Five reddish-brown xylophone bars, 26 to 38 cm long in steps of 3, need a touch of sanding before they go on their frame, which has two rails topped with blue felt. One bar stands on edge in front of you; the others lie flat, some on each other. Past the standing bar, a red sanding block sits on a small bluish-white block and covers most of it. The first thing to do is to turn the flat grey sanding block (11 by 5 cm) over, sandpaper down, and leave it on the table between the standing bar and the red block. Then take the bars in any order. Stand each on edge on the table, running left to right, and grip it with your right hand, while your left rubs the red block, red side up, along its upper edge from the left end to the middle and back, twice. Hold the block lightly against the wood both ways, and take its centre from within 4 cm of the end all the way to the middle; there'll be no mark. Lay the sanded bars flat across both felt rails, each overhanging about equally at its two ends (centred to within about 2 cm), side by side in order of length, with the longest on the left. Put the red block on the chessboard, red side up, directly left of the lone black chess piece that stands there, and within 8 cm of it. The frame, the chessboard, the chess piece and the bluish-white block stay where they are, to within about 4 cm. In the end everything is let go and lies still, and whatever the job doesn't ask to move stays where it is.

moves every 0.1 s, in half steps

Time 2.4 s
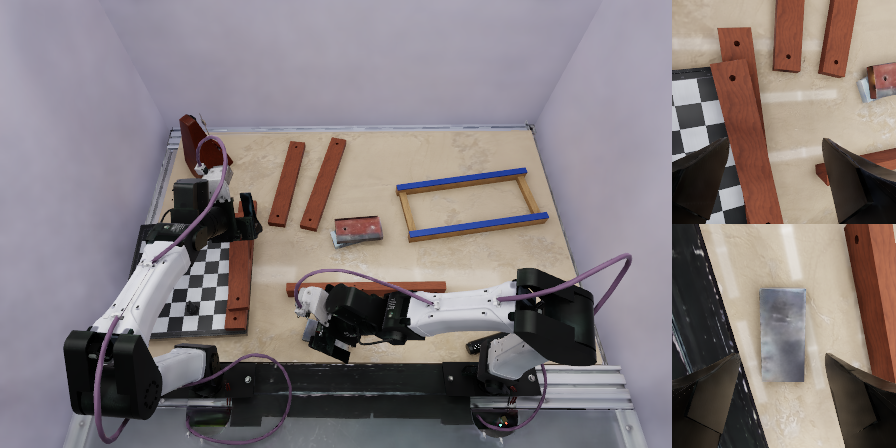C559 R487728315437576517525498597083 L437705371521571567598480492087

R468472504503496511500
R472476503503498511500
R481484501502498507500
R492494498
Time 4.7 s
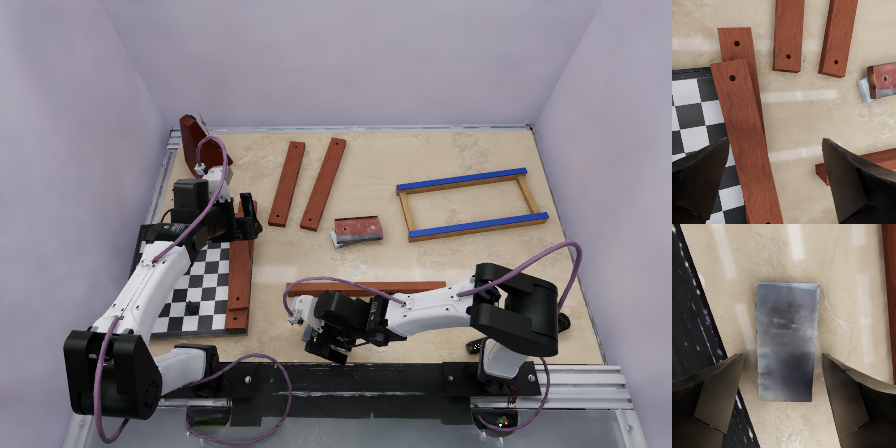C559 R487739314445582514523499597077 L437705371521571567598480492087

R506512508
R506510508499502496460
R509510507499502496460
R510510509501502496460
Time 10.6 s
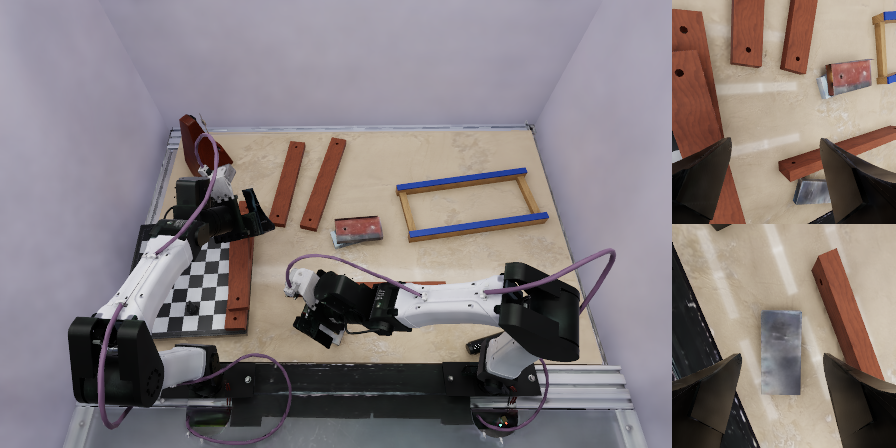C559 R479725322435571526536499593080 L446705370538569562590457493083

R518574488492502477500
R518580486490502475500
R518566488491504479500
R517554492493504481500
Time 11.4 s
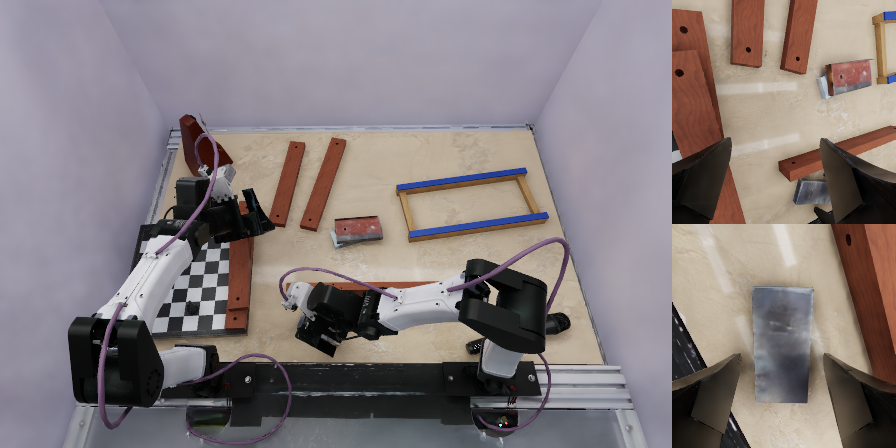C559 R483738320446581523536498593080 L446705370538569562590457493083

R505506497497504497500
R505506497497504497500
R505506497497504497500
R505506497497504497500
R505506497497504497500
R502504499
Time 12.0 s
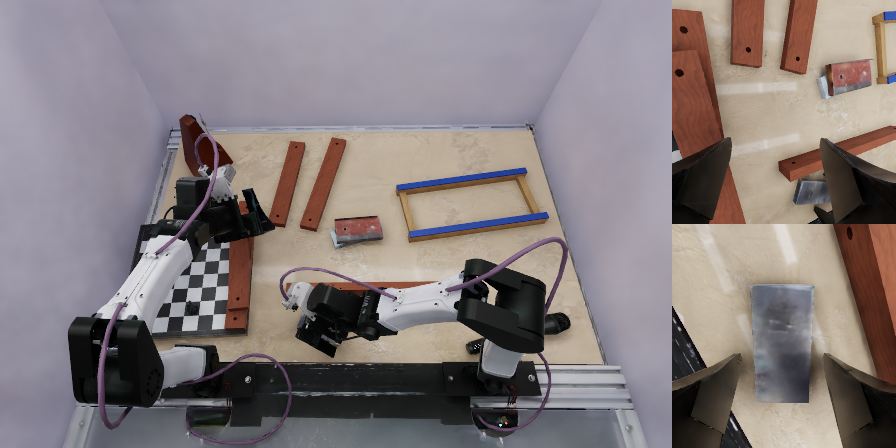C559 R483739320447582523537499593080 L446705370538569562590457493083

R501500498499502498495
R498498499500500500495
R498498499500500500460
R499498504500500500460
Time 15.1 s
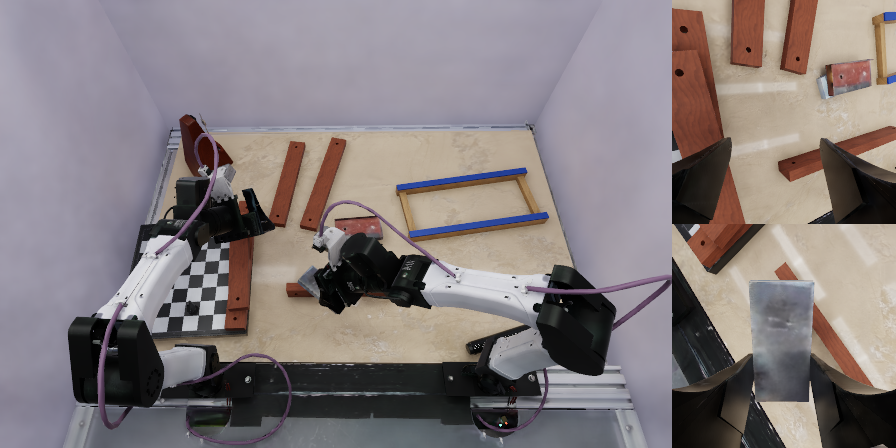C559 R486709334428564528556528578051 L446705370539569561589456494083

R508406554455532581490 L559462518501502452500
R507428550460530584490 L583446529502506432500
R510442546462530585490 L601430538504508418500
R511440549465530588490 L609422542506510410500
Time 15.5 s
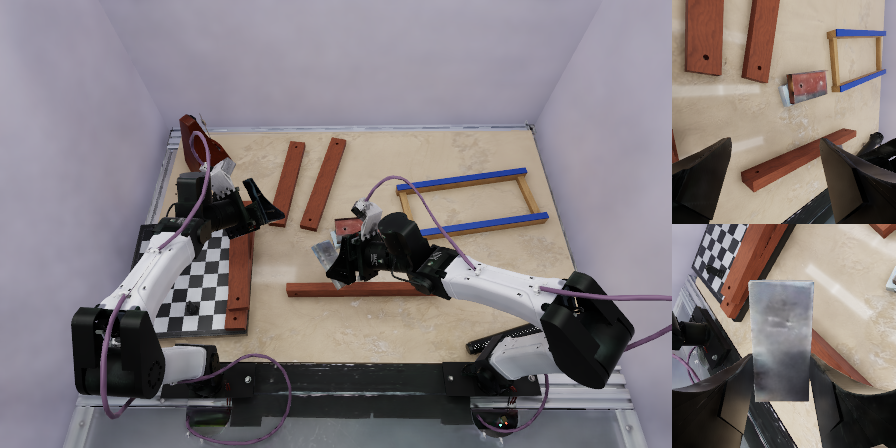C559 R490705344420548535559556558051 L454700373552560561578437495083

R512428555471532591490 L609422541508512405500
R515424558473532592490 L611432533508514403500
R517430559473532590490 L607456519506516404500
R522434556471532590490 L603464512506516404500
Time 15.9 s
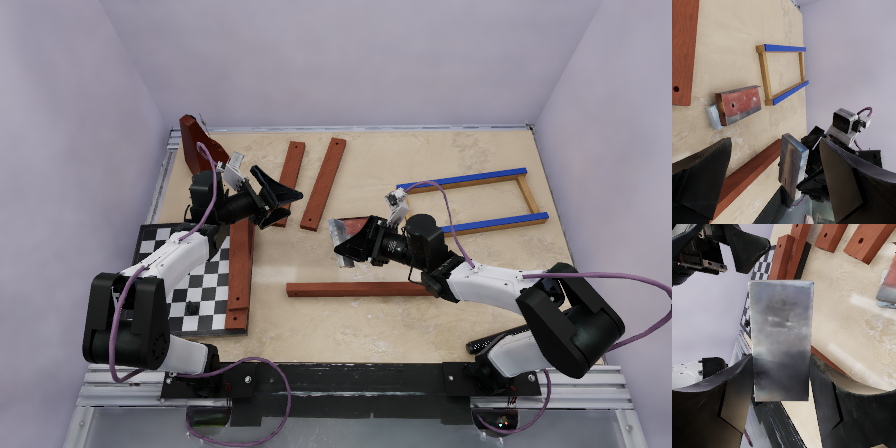C559 R494703355417527549546582534051 L468694381572533561545411495083

R526436555474532588490 L598480506504514412500
R533438555474534586490 L595490503502512418500
R533446553476534579490 L591506494499510437500
R534454549478534571490 L583518486496506455500
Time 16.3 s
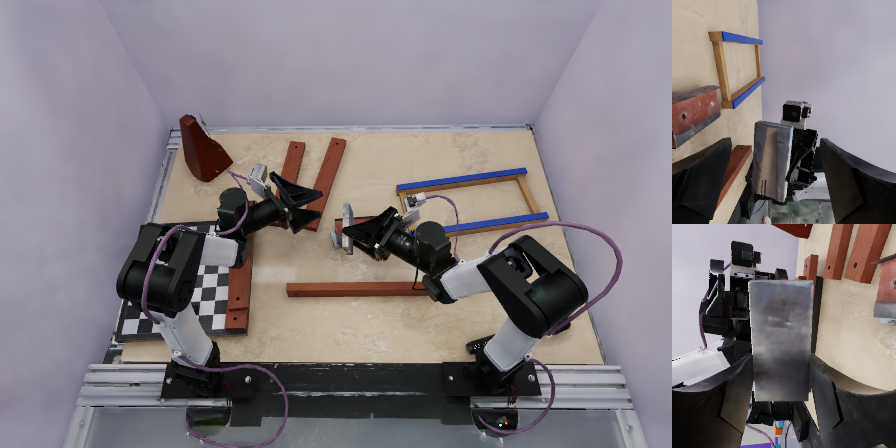C559 R498703367423510563519598508051 L484700383583510555511401501083

R526462532486524552490 L559504481499504473500
R522474517492516537490 L533488484506500485500
R516470502499508525490 L511484491508498492500
R514472495503504518490 L499492496505496495500
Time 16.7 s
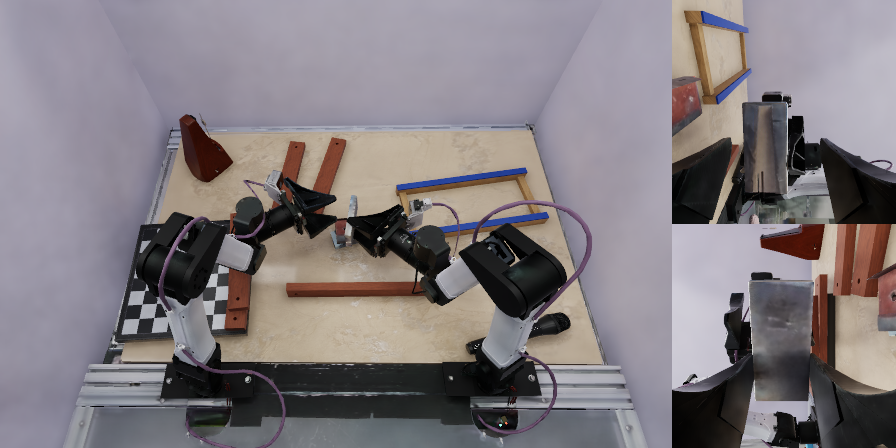C559 R500703371429505570506600499051 L491700381585503553503400501083

R511474491503500513490 L497498495
R510476488503500511490 L497502495
R510480488504498509490 L498502493
R510480488504498509490 L498502493
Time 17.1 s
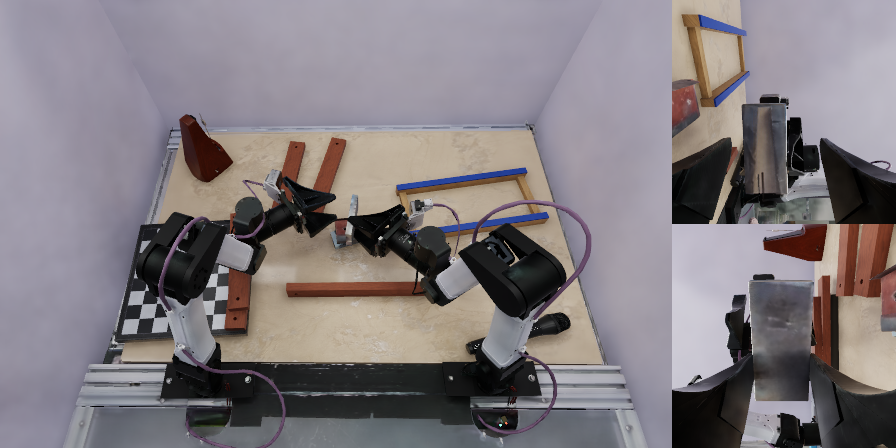C559 R500702371429504570505600499051 L490699381584502554502400500083

R509480490504498509490 L498504491
R505480491506498508490 L498506491
R500482494505498505490 L500506494
R497486495 L501504496
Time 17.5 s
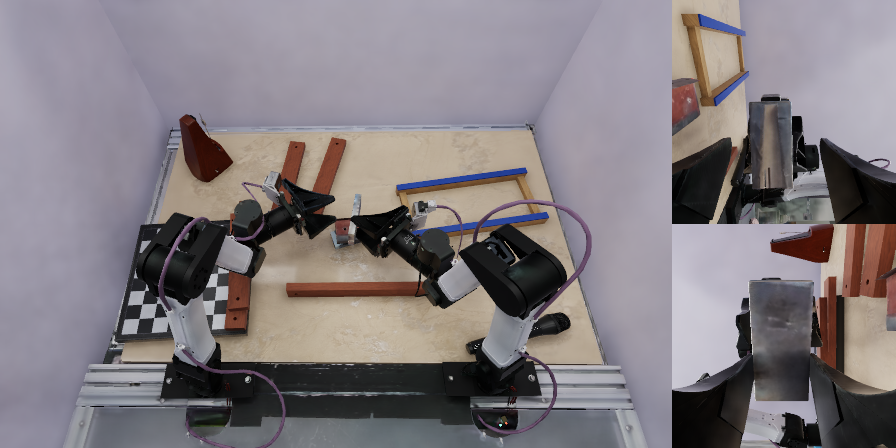C559 R502701371430501571501600500051 L490699380584502555502400500083

R497492497
R497494497 L500504500
R497496497 L500504500
R499496498 L500504500
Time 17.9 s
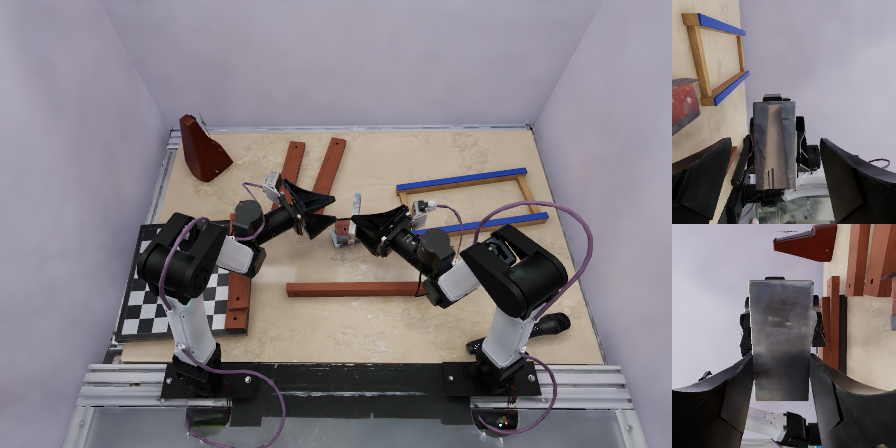C559 R502700370429500571500600501051 L490700380584502555502400500083

hold
hold
R498504499
R498506499
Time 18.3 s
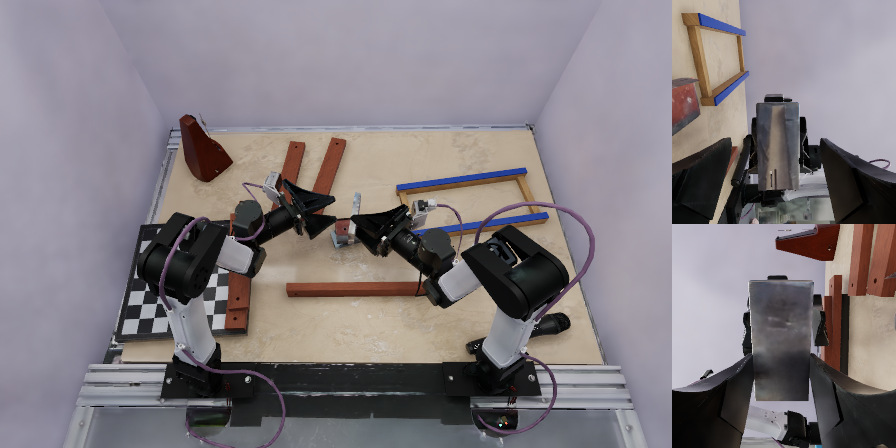C559 R502699370429499570500600501051 L490700380584502555502400500083

R500506500
R499506502
R499506502
R500506500
R500504500
hold
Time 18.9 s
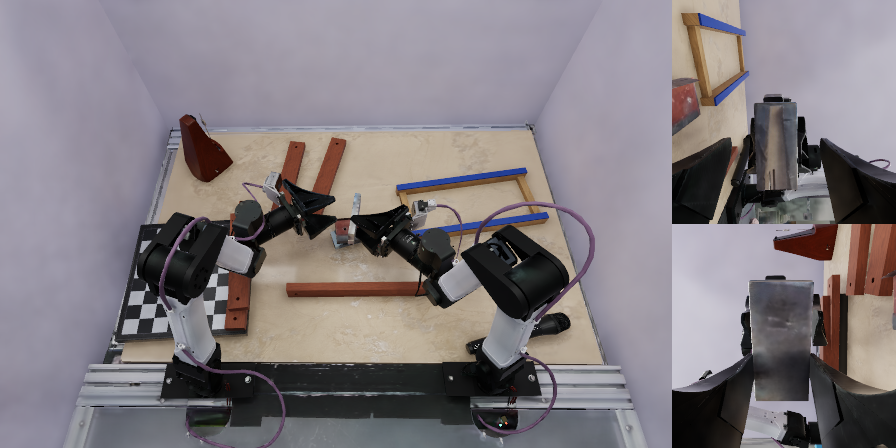C559 R502699370429500570501600501051 L490700380584502555502400500083

hold
L505502504499498502500
L511504507498496501500
L529504506498494501500
L544504506498492501500
L557502503498492501500
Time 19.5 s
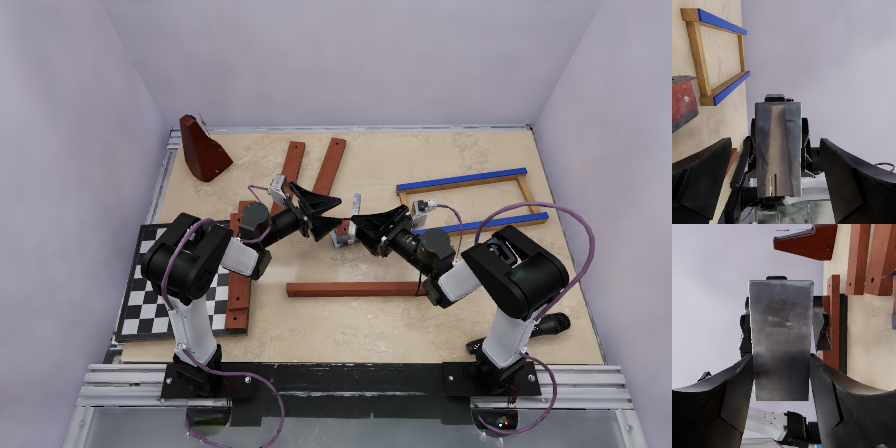C559 R502700370429500570501600501051 L495701379583503555503400501083

L563498505499494502500
L549490509
L538484513504496499500
L519486515504496499460
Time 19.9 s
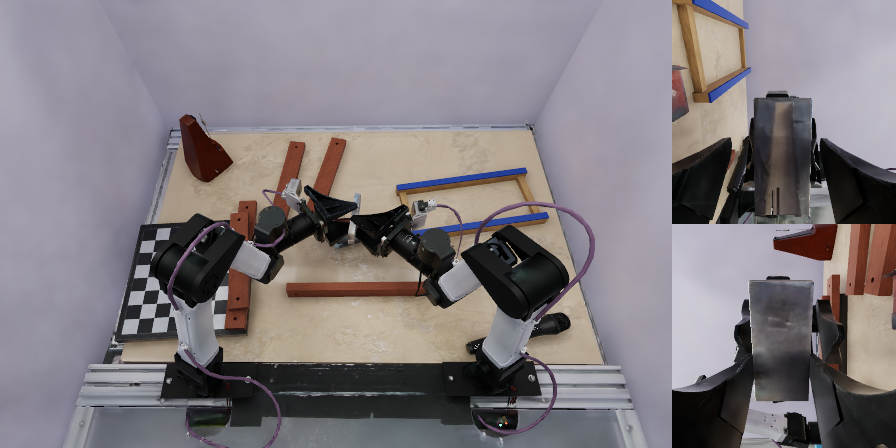C559 R502700370429500570501600501051 L503702377583504555503400502077

L510486517504496499460
L506486516504498499460
R500492500 L504492516502498501460
R500492500 L504492516502498501460
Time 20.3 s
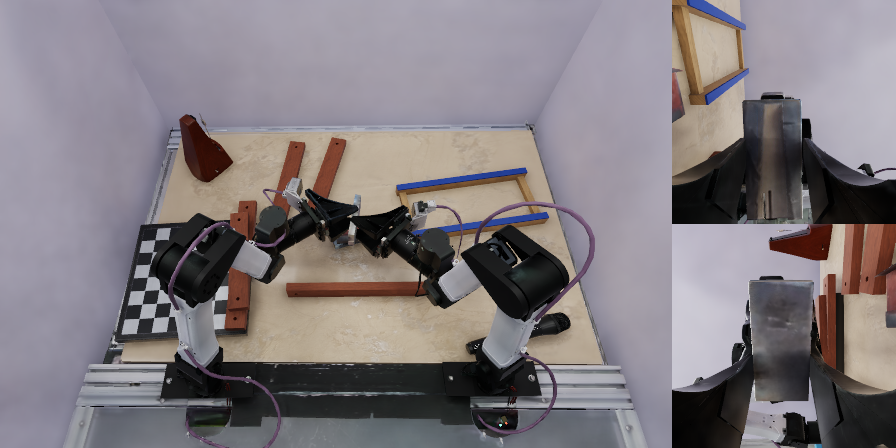C559 R502701370429502571502600499051 L503701377583503555503400501051

R498492499 L504492516502498501460
R498492499504500501527 L505492514
R498492499504500501527 L503494513
R497494497504498501526 L499496510
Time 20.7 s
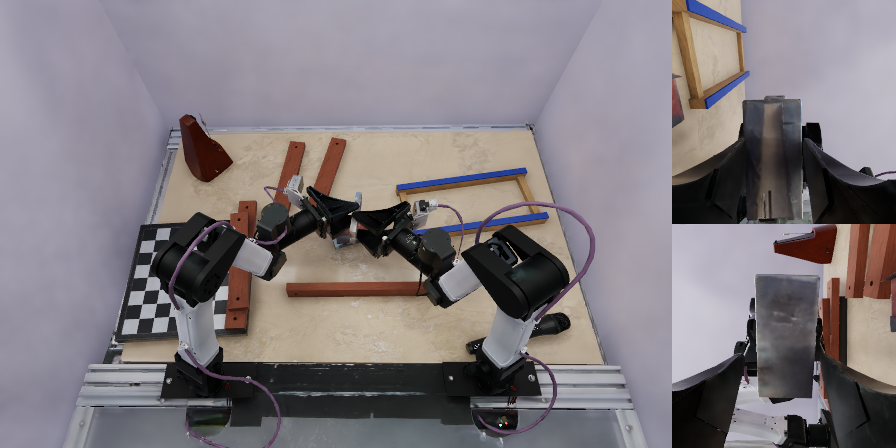C559 R502699371430500571500600501074 L504701379583504556503400502051

R497500497 L499496502
R506504487501494498500 L499492498
R516506480501492496500 L501490496
R545510465505486491500 L503500488509510507490
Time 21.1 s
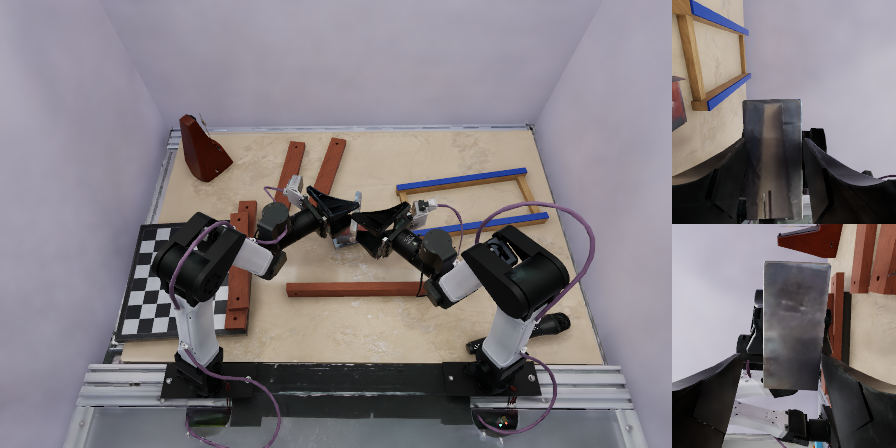C559 R502699369427499569500600502077 L504701380582505557504400502051

R570512455512484487500 L507510481515516514490
R585512455527478476500 L509518474527528528490
R576516450541472466500 L514522464537540539490
R559526450550462456500 L514520463545548548490
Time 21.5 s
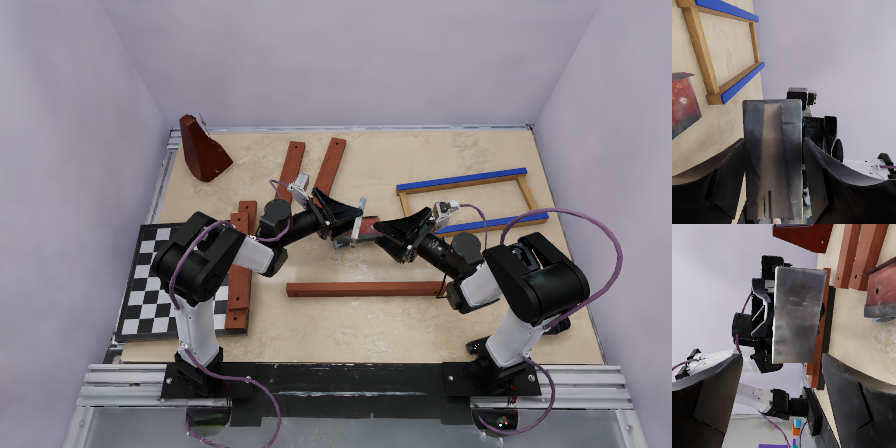C559 R515700364423499564509599513077 L506705377587510548516402491051

R549532449556456449500 L511516461550554551490
R546540453557454445500 L505508458555556550490
R546550455553454444500 L503502457557558551490
R548552455550454445500 L500504454557558551490
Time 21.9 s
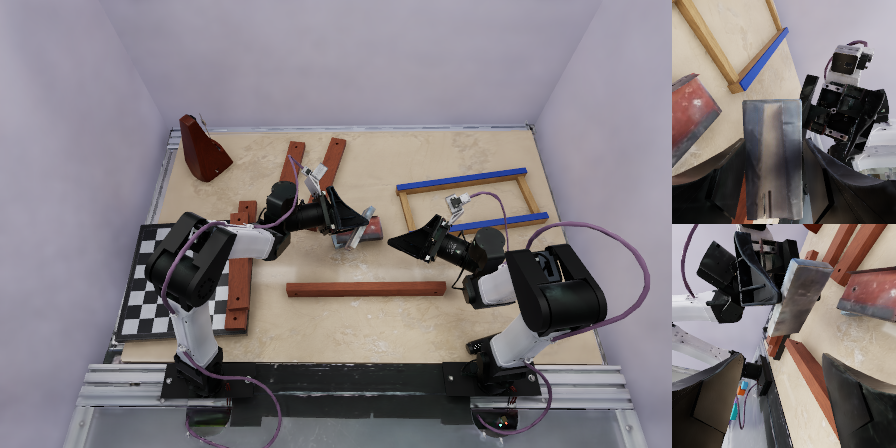C559 R524703359413502549527586544077 L508707374592522531533414462051

R547552457550452447500 L498508454554558552490
R548550453549454449500 L499508452554556552490
R548550445547454451500 L501508451555558550490
R548542441548454453500 L508510450559556549490
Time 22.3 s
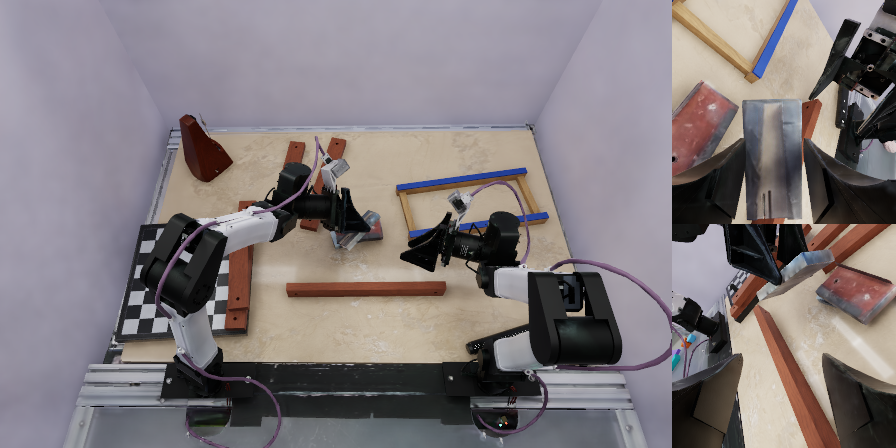C559 R531707356407511535535560572077 L509708372591538518539437433051

R551536437551454452500 L508512457562554546490
R554528448558454448500 L508526465566550545490
R558518456568452442500 L507536473569546544490
R554516463580450437493 L508544477569544542490
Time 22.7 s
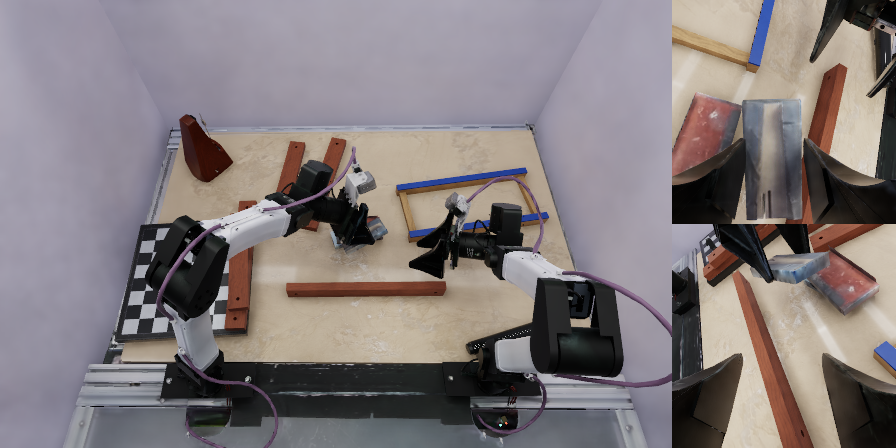C559 R536710356406522527534536587077 L513712368585552511530470409051

R546518469585450432493 L510550480569542542490
R534528466588450429488 L510552480562540540490
R525538463584452428493 L512554480556536538490
R514544458574456435488 L508560479535528530490
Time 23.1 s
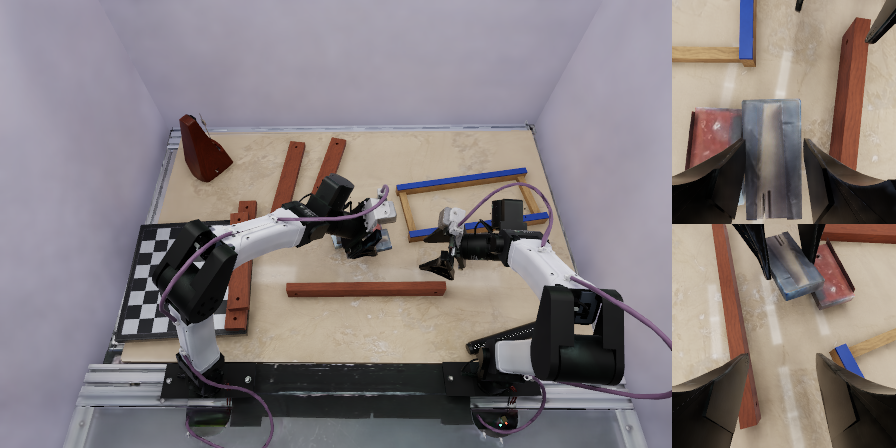C559 R540712355411538523520488597064 L516718364577562513514503401051

R503546457557462445492 L504562476518520526490
R501558451523474463492 L497552482505512518490
R501570444497482474500 L492542485499506512490
R502562455483490485500 L493526488496504507490
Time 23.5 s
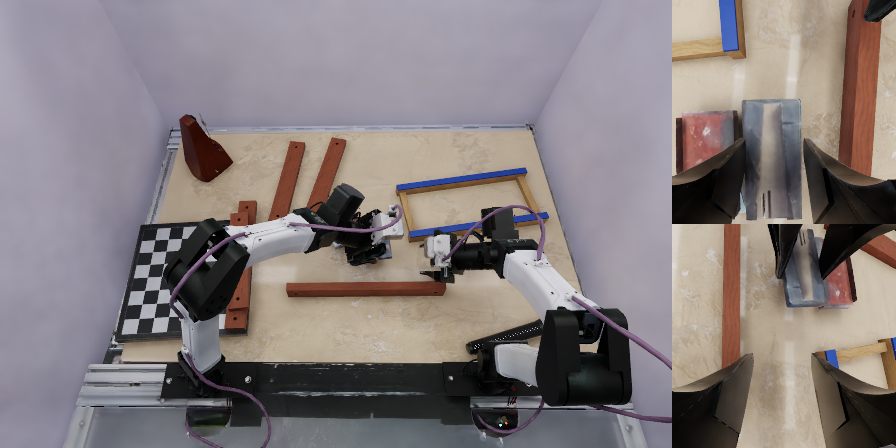C559 R539716353415549522503464593056 L516725363573567513508510401051

R503556459475496491500 L494518486495504505490
R504546464474498495500 L495514486495504503490
R503536466476500496500 L495514486495504503490
R503528468480500499500 L496512484495504503490
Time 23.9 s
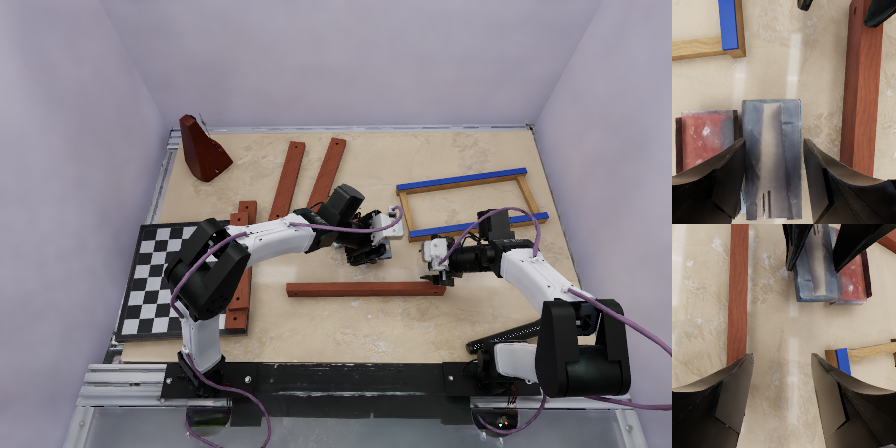C559 R540720352417552519500466594056 L516725363572568513508511401051

R503524468480500499500 L496512484495504503490
R501524467480500499500 L495512486495502503490
R501524467480500499500 L495512486495502503490
R503522468482500499500 L497510487495502503490
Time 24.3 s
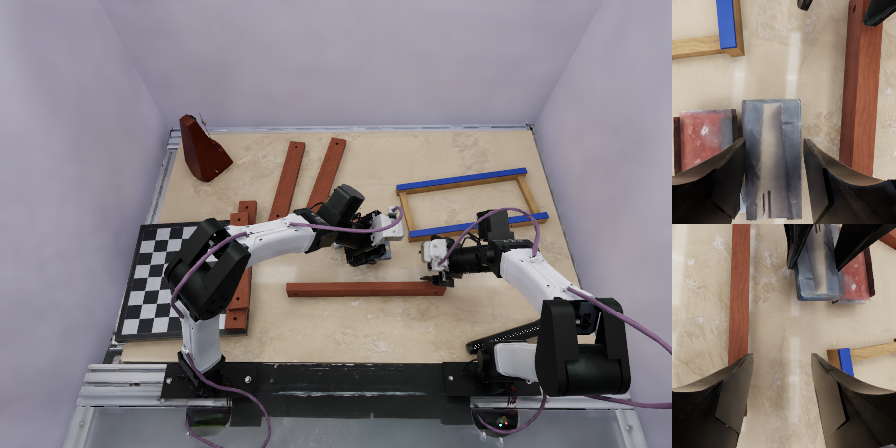C559 R540721351417553518500467594056 L516725363572568512507510401051

R502518471484500500500 L497510489
R501510480487500501500 L496508491
R501506488494500500500 L498506493
R501502496 L499502496
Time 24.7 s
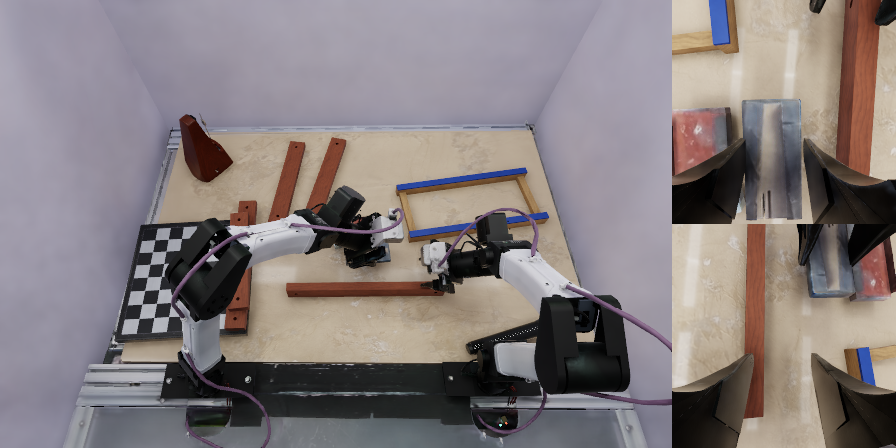C559 R540723348417554515499473596056 L516726362571569511507509401051

R500498500
hold
hold
R499496502
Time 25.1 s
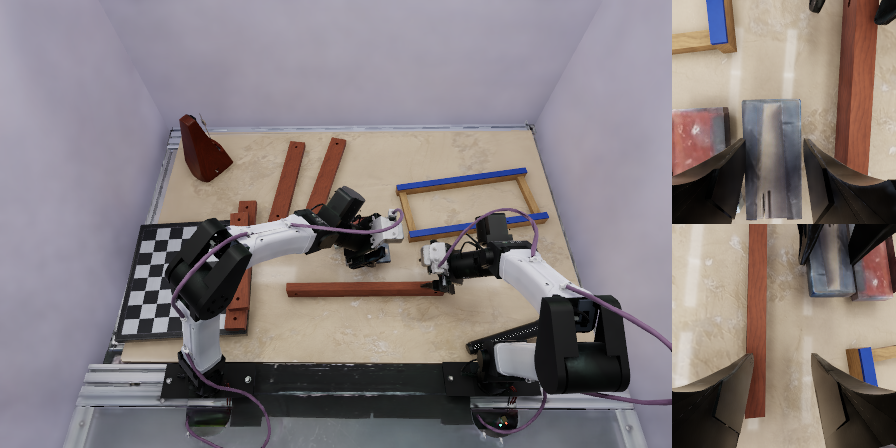C559 R540723348417554514499474596056 L515727362571569510506508401051

R499496502
hold
R499496502
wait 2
L498508499
L496516499498500501490
L493534496495502505490
L490546497493502504490
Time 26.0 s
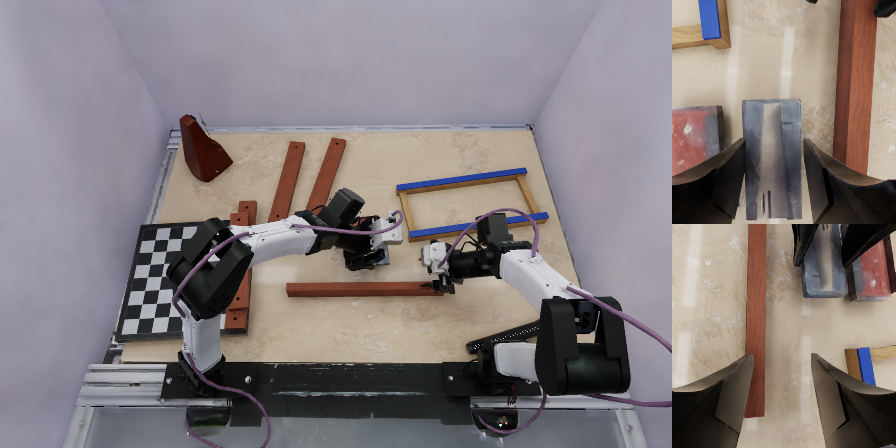C559 R540723348417554515499473596056 L515729361570570509506506400051

L485558496490502508490
L482562497490502508490
L487548501493502504490
L488536505495500503490
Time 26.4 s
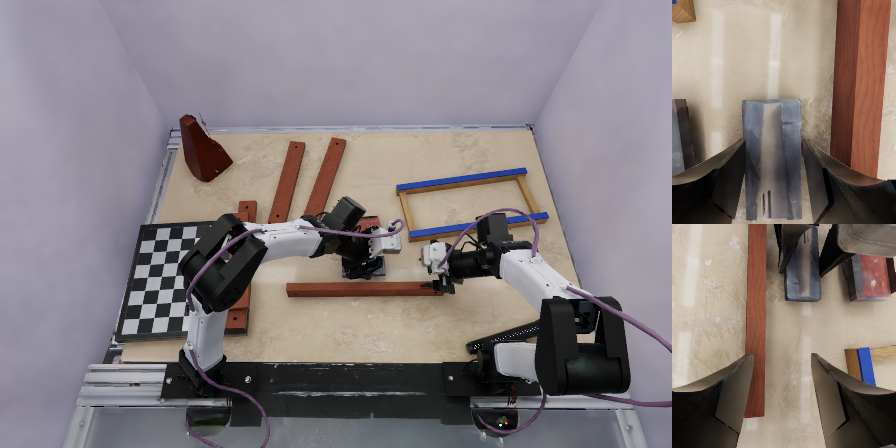C559 R540723348417554515499473596056 L513738358567574502504500400051

L491518510500500500517
L493512511500498500517
L493510511502498501517
L493510511
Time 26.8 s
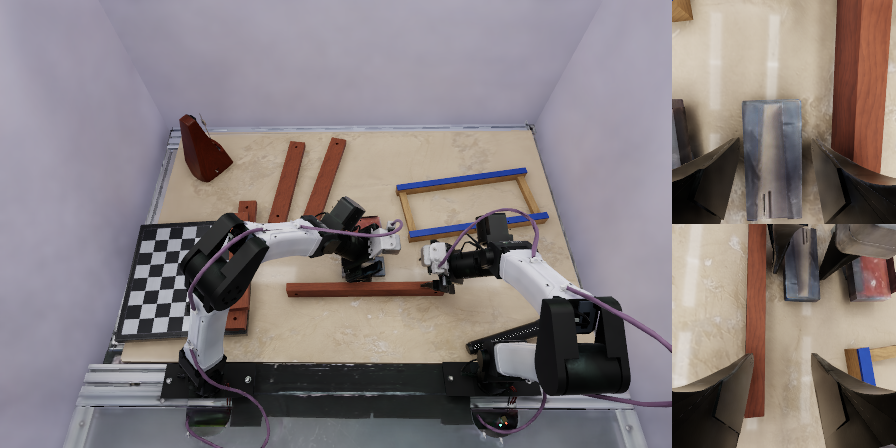C559 R540723348417554515499473596056 L513739358568574502503500400067

L492498512504498499500
L496486513505498497500
L503450519511498489500
L510414525518500480500
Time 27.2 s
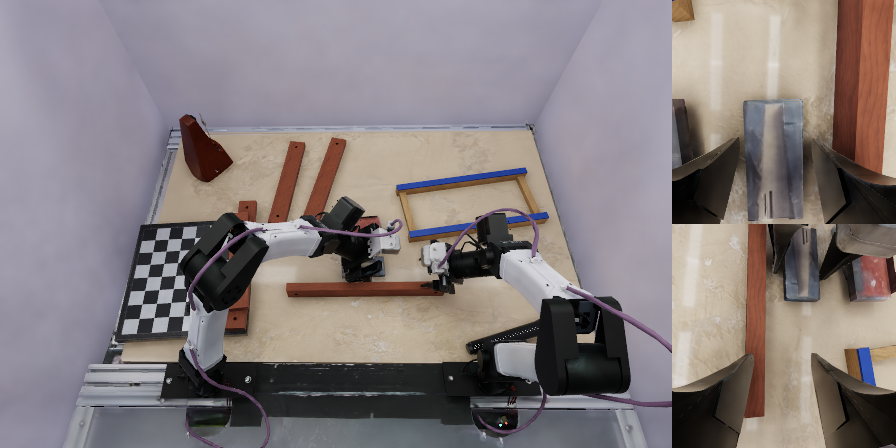C559 R540723348417554515499473596056 L513738358568573502503500400067

L516378554523500463512
L525344584526502445512
L516358621526498437516
L507384641522498436508
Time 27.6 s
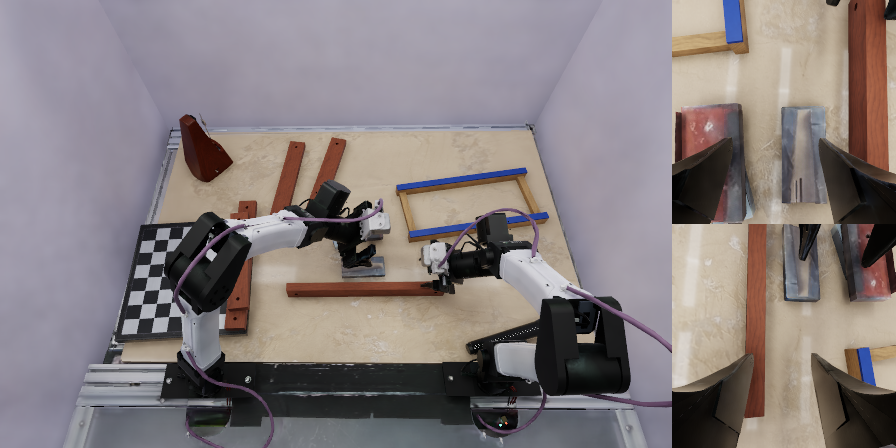C559 R540723348417554515499473596056 L513726369580559508506506400083

L501430625516496450506
L500474598510494465500
L507500552503498482500
L512500524501500490500
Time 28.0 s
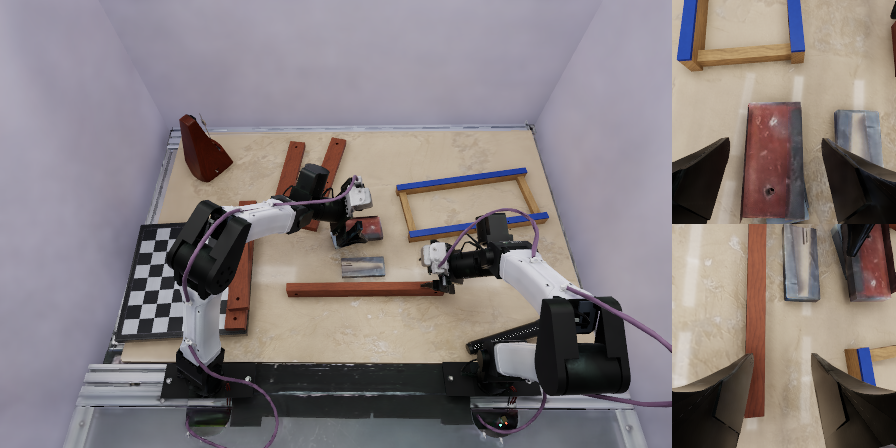C559 R540723348417554515499473596056 L510725382587547513511507401086

L515484514503502490500
L514472516505500491500
L514472518505500491500
L512474516504498493500
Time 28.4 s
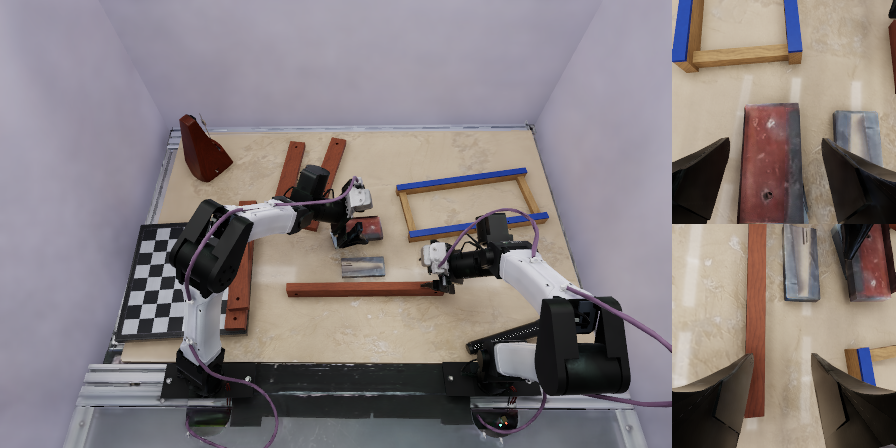C559 R540723348417554515499473596056 L511726382588546512510506401086

L510474517504498493500
L512474518506498493500
L510476517506498493500
L509482513505500495500
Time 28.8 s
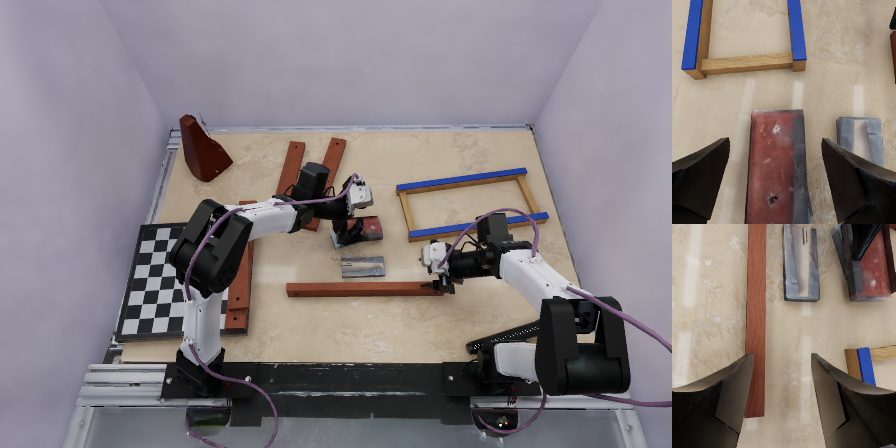C559 R540723348417554515499473596056 L512723383589544513511508401086

L502492507
L500498500
hold
L499504498
hold
L498504499
L499504498
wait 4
R496502499498502499508 L499506498
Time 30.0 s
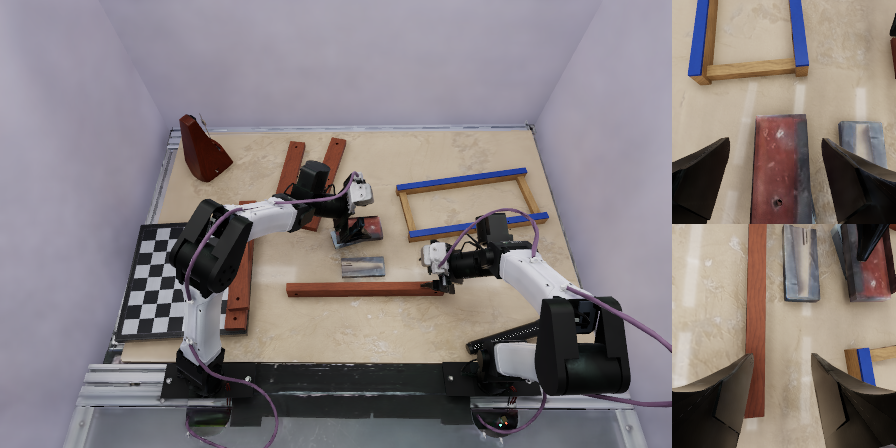C559 R540723348417554515499473596057 L512722384589543513511509401086

R492504498498502501508 L499510498498500501500
R486514490491502502506 L497522497495500503500
R481520485487502503500 L495532496493500504500
R483534481479502500500 L495540495490500506500
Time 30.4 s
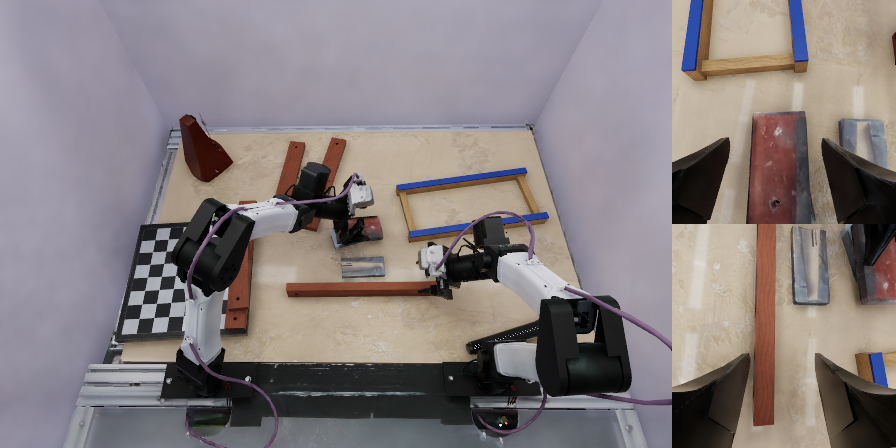C559 R538725345417554512499477597063 L512725384589544512511507401086

R488546482473502499500 L496542493490500506500
R494556486468502497500 L496540493492500506500
R498558491468502497500 L496536493492500506500
R499544496474502497500 L495528495493502504500
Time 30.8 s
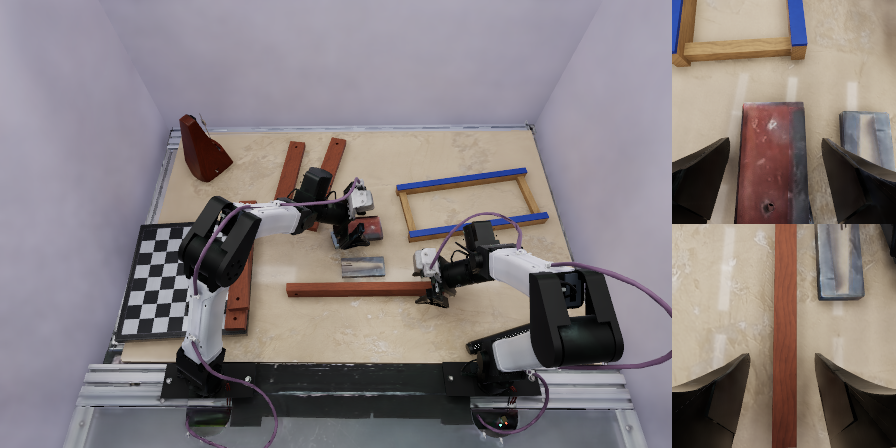C559 R537733341417556502498493600063 L512731383588547511510503401086

R499528504484502498500 L497522497495500503500
R499508512494502498500 L497512497
R498500516 L499504498
R498496516
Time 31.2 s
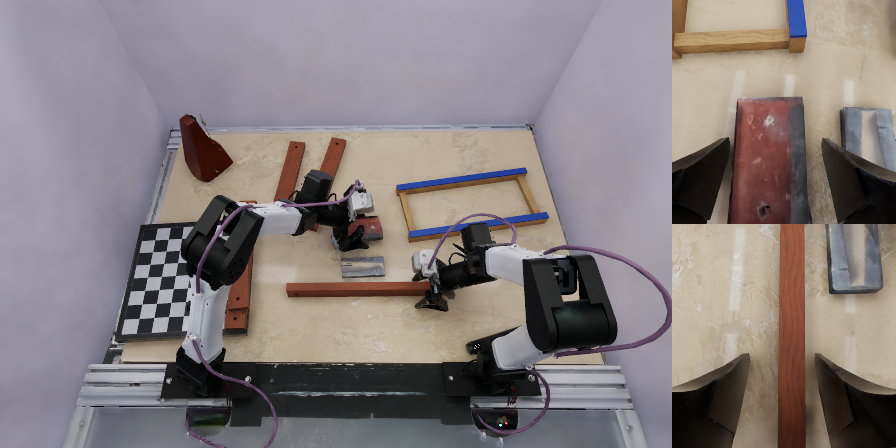C559 R537736340417556500498498600063 L511733382587548510510501401086

R498496516
R498496516501502498495 L498500499499500502496
R498496516501502498495
R498496516
R500498515
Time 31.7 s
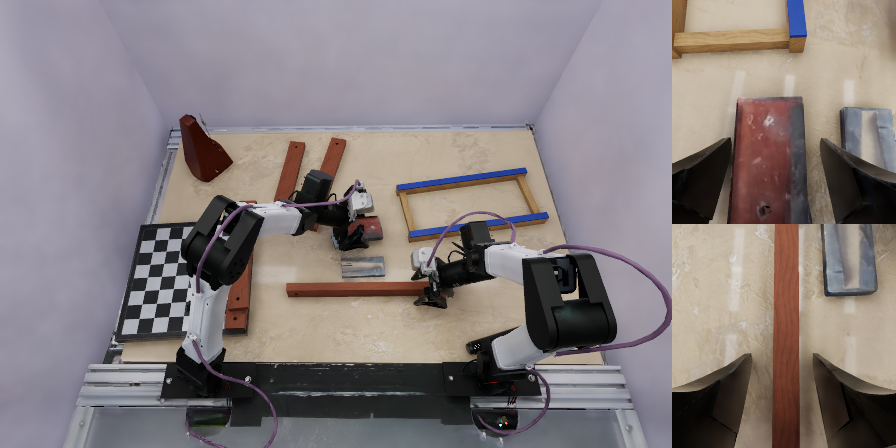C559 R537735342417556500499498600059 L511733382587548510510501401083

R502500509
R503502503
R502502501501500498460 L499498502500500500460
R502502501501500498460 L501496502502500501460
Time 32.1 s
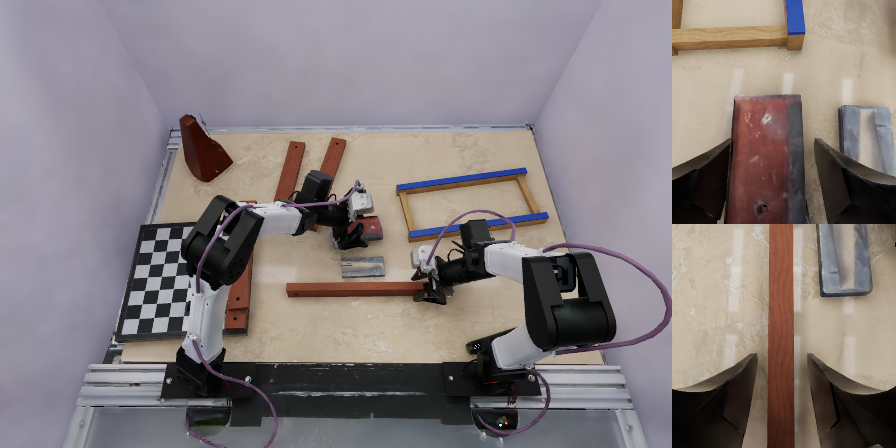C559 R537735342417556501499498600049 L511734382587548509510500401072

R502502501501500498460 L501496502502500499460
R502502501501500498479 L501496502502500499460
R502502501501500498480 L501496502501500498460
R502502501501500498480 L501496502501500498460
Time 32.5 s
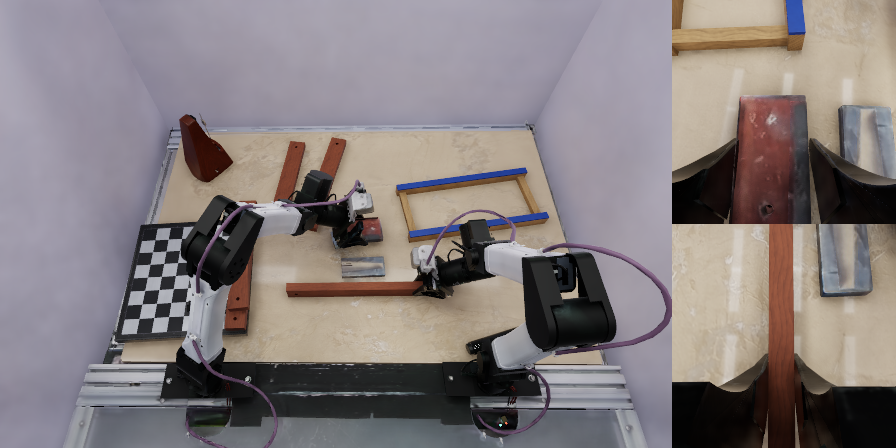C559 R537735342417556501499498600020 L511734382587548509510501401062

R502502501501500498480 L501496502
R507500491501496498490 L503484505503500497490
R511498482 L503472505505500495490
R526496468499494498490 L501444504512498493490
R538492454499492498490 L498414501517494490490
R553494444499494498490 L479400471515488490490
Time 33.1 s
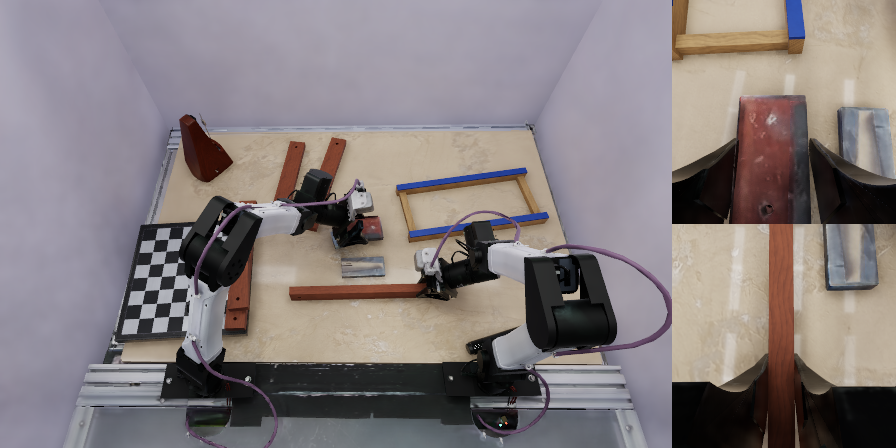C559 R540735340418557500498498600020 L511730382587547511511502401062

R558496441501494498490 L461398439513482491490
R552500448 L436424399503474497490
R542506452500496500490 L424450377496470501490
R528508458 L419468364491470502490
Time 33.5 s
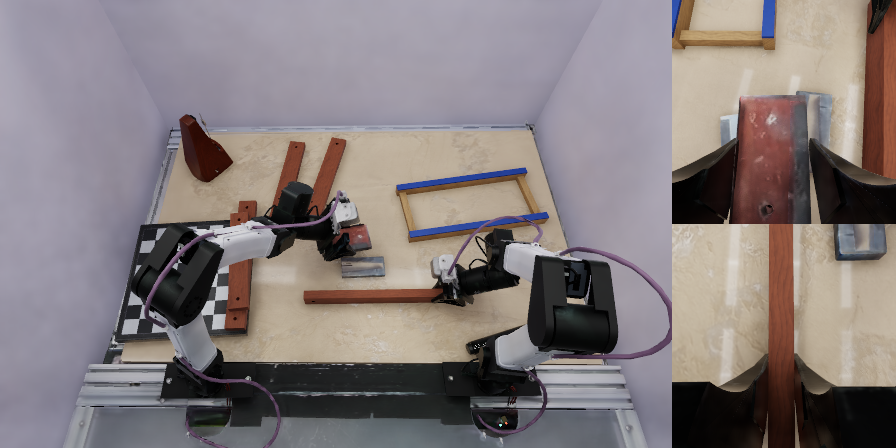C559 R547735337418557502499495600020 L502720369587547518518504402062

R516510463495498503490 L417476363491468504490
R506510464493498502490 L422484377496470501490
R501508467491498502490 L426496384496470501490
R499508466491500502490 L436524401496474501490
